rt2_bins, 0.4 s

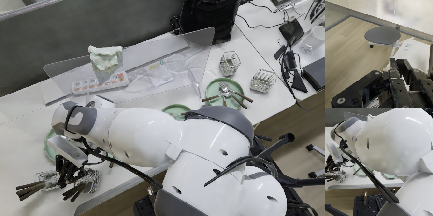R 328 476 261, -46 77 -44, 86 51 -1, 15. Camera 138 173 1039, 34 -17 -92, -45 -89 0

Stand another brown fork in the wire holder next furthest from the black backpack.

0 128 128 119 128 128 128 255
